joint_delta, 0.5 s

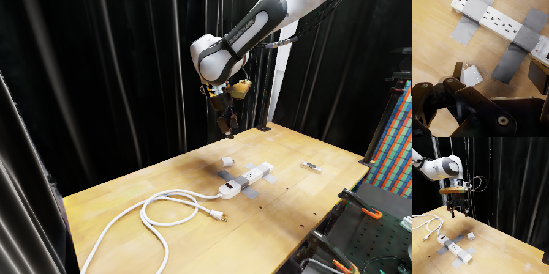R joints 5 36 1 -95 -18 113 -15, 607 -1 189, -25 -31 -92, -53 84 -14, 78. Camera 138 532 518, 68 -57 -45, -63 -77 3

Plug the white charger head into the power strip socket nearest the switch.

R534693499752464386413499
